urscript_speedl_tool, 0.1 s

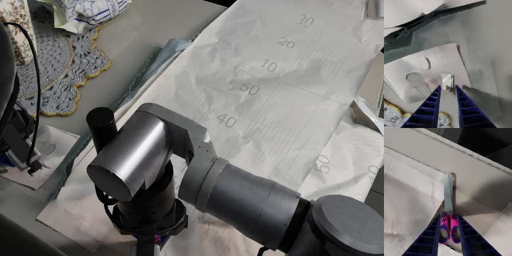R -73 703 241, 0 99 -15, -100 0 1, 31. L -358 692 405, 1 100 -1, -68 0 -73, 28. Camera 711, 0 82 57, 100 0 0

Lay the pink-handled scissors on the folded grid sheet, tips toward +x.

speedl(in_tool([-0.001, 0.001, 0.005, 0.00, 0.00, 0.00]), a=5) # right
rq_move(199) # right
speedl(in_tool([-0.003, 0.002, -0.010, 0.00, 0.00, 0.00]), a=5) # left
rq_move(190) # left
